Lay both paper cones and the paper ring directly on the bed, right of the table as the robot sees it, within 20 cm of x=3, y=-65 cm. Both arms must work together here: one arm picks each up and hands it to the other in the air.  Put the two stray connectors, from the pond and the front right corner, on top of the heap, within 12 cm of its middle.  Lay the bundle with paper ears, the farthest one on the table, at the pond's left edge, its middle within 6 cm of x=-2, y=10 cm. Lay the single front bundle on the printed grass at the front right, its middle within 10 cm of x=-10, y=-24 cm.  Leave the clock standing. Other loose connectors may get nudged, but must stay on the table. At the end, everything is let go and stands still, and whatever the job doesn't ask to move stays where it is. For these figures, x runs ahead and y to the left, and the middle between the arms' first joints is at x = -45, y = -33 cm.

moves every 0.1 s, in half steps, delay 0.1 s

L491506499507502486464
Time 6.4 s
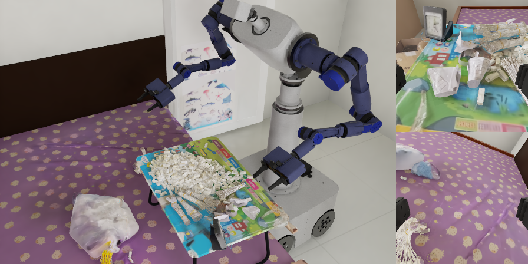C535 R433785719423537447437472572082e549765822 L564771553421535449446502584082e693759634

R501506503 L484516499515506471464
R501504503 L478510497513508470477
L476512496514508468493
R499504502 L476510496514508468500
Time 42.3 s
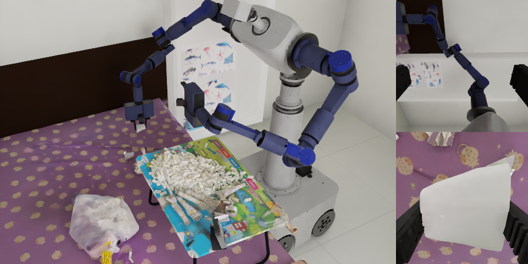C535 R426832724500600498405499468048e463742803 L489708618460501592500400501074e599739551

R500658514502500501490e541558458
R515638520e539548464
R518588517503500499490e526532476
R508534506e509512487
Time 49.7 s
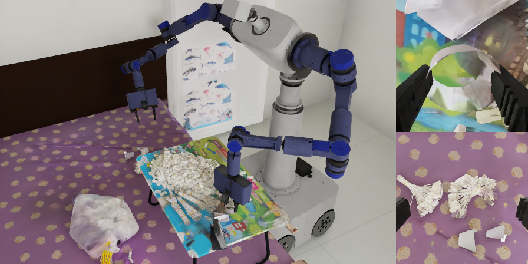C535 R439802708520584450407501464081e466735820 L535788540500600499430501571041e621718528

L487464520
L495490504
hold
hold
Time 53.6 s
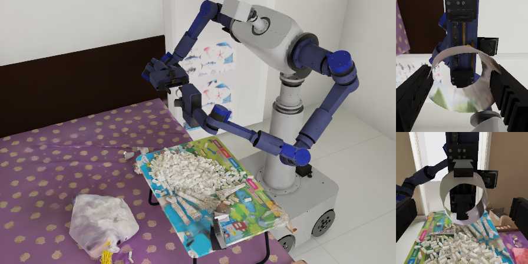C535 R486714627539500408408501461071e476759766 L487713625460500592500400500041e597743556

R510500478
R509498480
R508500481
R508500484
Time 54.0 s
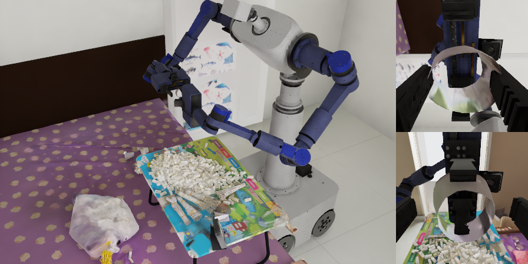C535 R488714623539500408408501461071e477758763 L487713625460500592500400500041e597743556

R504498491
R501500498500498500460
R500500500500498500460
R500500500500500500460
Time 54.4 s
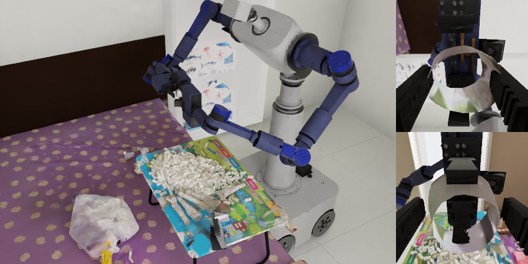C535 R488714622540500408408501460041e477758761 L487713625460500592500400500041e597743556

R501500498500500500460
R500498500500500500462
R500500500500500500462
R500502500500500500462
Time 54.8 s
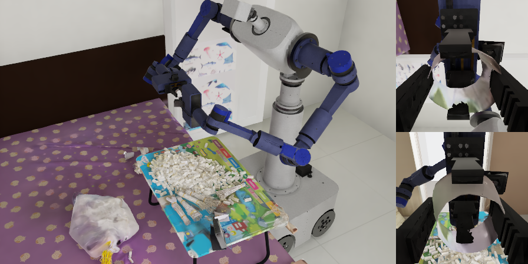C535 R489714622540500408408501460039e477758761 L486713625460500592500400500041e597743556

L500502500500500500526
L499502502500500500526
L500500500500500500520
hold
hold
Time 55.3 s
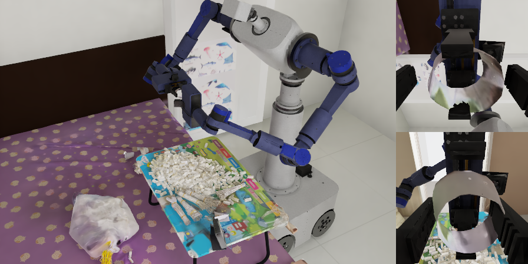C535 R489714622540500408408501460039e477758762 L486713625460500592500400500065e597742556

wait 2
R489482524 L510482475
R479464549 L521464451
R485478533 L512476467
R496496507 L503494492
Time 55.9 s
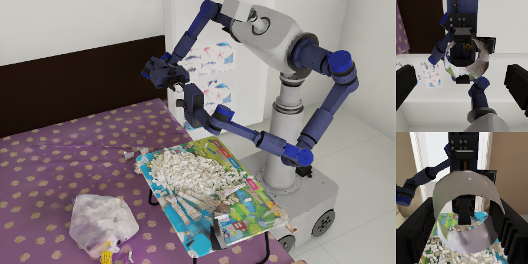C535 R486709628540500408408501460039e475757765 L489708618459500591500400500065e598741553

hold
hold
R499524504505500503490e498500511
R499588516523500513490e489496534
R492670540545498523490e479488563
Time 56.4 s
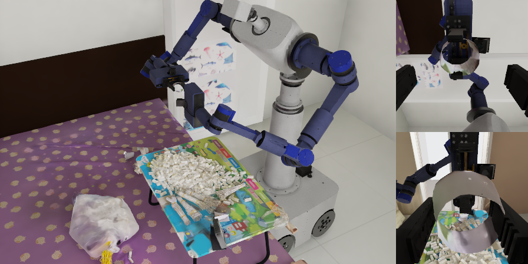C535 R486717629540508409408499460039e472756770 L489708618459500591500400500065e599741553

R477740581564498531490e471480589
R453782633579500537490e470470608
R430796689590502539490e470458620
R452666624553502522490e482472570
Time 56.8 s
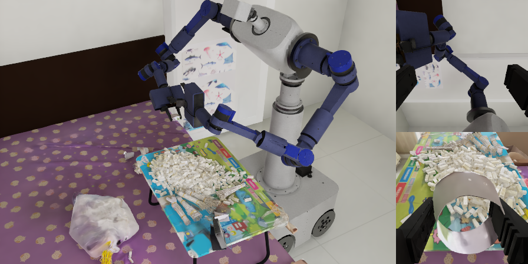C535 R476775656530565431409499459039e467750788 L489708618459500591500400500065e599741553

R442650654555504523490e486466570
R409696745580508532490e481446599
R436620669551504520490e489464565
R441584665548504518490e492464555
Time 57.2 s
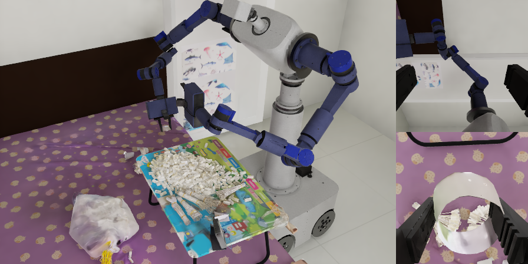C535 R463805692515592463407500462039e464741806 L489708618459500591500400500065e599741553

R422594725564508524490e490450568
R426570716558510522490e495450564
R458530626533506515490e497470537
R485510548513502506490e498488513
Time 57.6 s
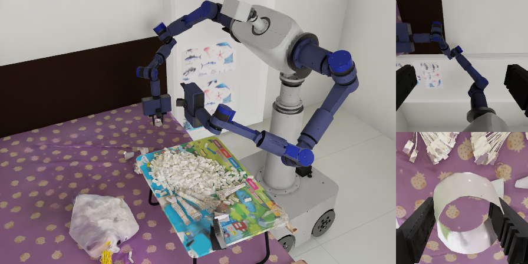C535 R449819731499600499405499467039e463734816 L489708618459500591500400500065e599741553

R497502508
hold
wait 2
R495516497e503508495
R487562491498500499490e515528486
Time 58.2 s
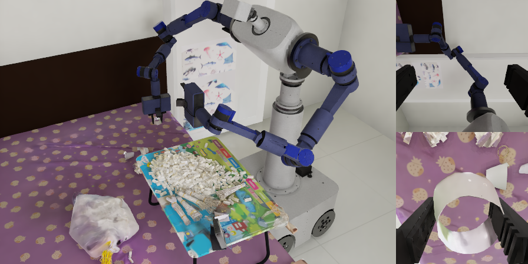C535 R449820731499600500405499468039e464736816 L489708618459500591500400500065e599741553

R482618490497502498490e528552476
R488652499e542564470
R501658513e547566469
R512638525504498501490e544554474
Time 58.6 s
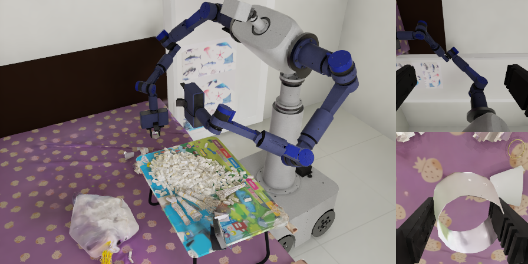C535 R446850732500600498405499468039e470745811 L489708618459500591500400500065e599741553

R515590520e531534483
R508534506e513514495
R503506499
hold
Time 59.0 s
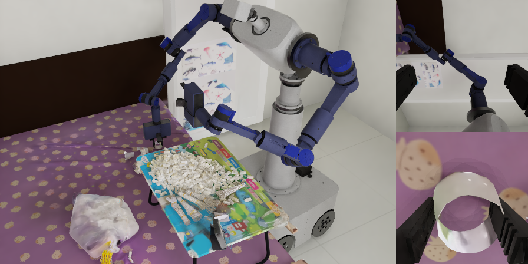C535 R448862735500600500405500468039e475751808 L489708618459500591500400500065e599741553

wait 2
R500512500
R499524502
R500526500
R501514498500500500520
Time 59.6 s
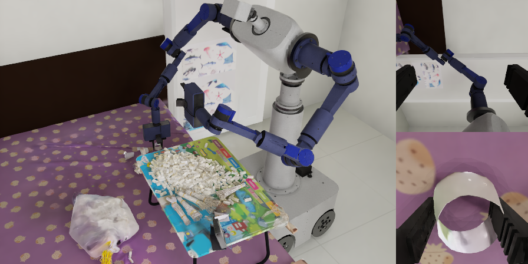C535 R448865734500600500405500467039e476752807 L489708618459500591500400500065e599741553

R501502498500500500520
R500500500500500500515
hold
hold
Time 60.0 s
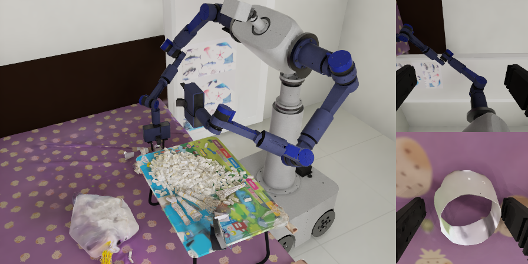C535 R448866734500600500405500468057e476752807 L489708618459500591500400500065e599741553

hold
R500480500
R500462500
R499432502
R499408502
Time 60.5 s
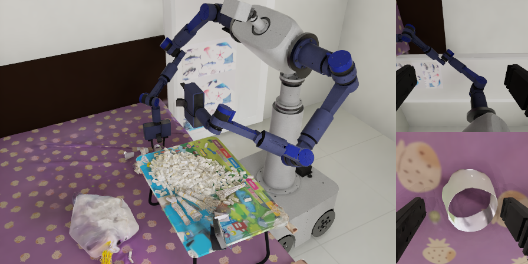C535 R449857734500600500406500467057e474749810 L489708618459500591500400500065e599741553

R497400501
R496400502
R498400503499500502525
R498400503499500502525
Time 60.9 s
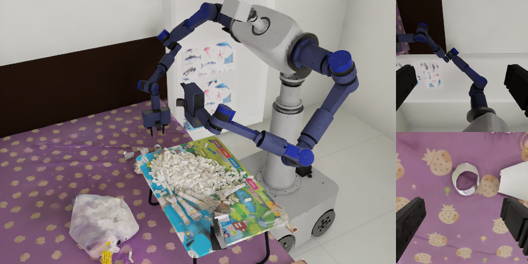C535 R449836734500600500405500467070e468740816 L489708618459500591500400500065e599741553

R496400502500500500513
R498400499
R497400501
R496400502
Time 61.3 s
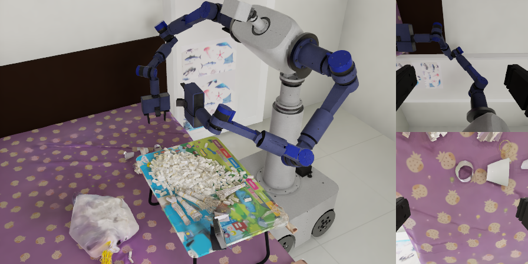C535 R449814734500600500405500467082e463732819 L489708618459500591500400500065e599741553

R497412501
R497422501
R497456501
R497490501
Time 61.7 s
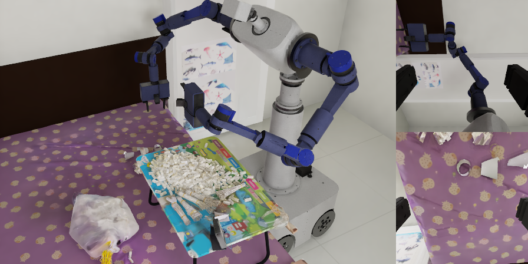C535 R448798734499600499406499467082e460726821 L489708618459500591500400500065e599741553

hold
hold
L500506507496502502500e497498501
L504524529486506507500e491494503
L510548557471514514500e481492506
